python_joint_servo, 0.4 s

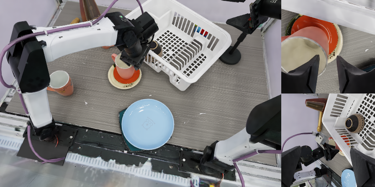R joints -12 95 103 -48 -50 34, 409 -242 344, 64 65 -40, 2 -54 -84, 89. L joints -44 110 94 -54 -13 -23, 313 35 111, 38 -6 -92, -31 -95 -6, 32. Camera -98 -68 715, 43 8 -90, 19 -98 1
right.servo_j([-0.207, 1.659, 1.803, -0.833, -0.876, 0.595])
right.gripper.move(0.089)
left.servo_j([-0.768, 1.924, 1.634, -0.944, -0.226, -0.406])
left.gripper.move(0.032)

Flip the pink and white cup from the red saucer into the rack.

left.gripper.move(0.000)
